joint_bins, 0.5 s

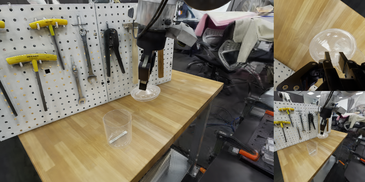R joints 5 4 24 -149 -5 161 -2, 416 240 188, 13 6 -99, -58 82 -3, 20. Camera 116 529 395, 66 -57 -49, -66 -75 -3

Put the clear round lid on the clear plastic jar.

144 148 125 151 110 121 148 0
